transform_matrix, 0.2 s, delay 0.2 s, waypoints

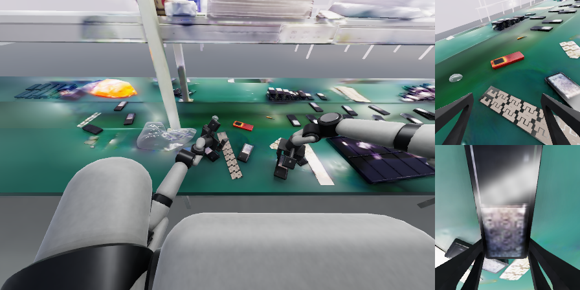R 471 -261 53, 9 -1 -100, 44 90 3, 52. L 589 41 98, 73 -64 -24, -68 -71 -19, 89. Base. Camera 65 59 566, 69 0 -72, 0 -100 1
right matrix: -0.895 0.437 0.091 0.471 0.438 0.899 -0.013 -0.261 -0.087 0.028 -0.996 0.053; gripper: 0.052
left matrix: 0.052 -0.682 0.729 0.589 -0.304 -0.707 -0.639 0.041 0.951 -0.188 -0.244 0.098; gripper: 0.089
base: 0.000 0.000 0.000

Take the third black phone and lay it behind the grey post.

right matrix: -0.800 0.558 0.222 0.503 0.561 0.826 -0.054 -0.233 -0.213 0.081 -0.974 0.091; gripper: 0.034
left matrix: 0.043 -0.681 0.731 0.589 -0.313 -0.704 -0.637 0.041 0.949 -0.201 -0.243 0.098
